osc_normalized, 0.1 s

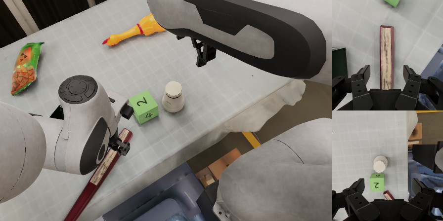R 327 -247 309, -2 1 -100, -100 -1 2, 85. L 289 18 73, 1 0 -100, -84 -55 -1, 58. Camera -6 -9 826, 38 -20 -90, -47 -88 -1

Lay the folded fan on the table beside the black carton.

[0.000, 0.000, 0.000, 0.000, 0.000, 0.000, -1.00, 0.000, 0.002, 0.002, 0.000, 0.000, 0.000, -0.36]
